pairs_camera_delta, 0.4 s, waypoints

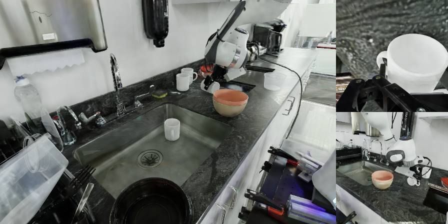R 247 -147 1041, -20 59 78, -80 36 -48, 74. Camera 570, -3 -87 -49

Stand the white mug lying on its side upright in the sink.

position x=-1 y=-3 z=-4 rotation rx=-0.1 ry=+0.0 rz=+0.0 grip=-44
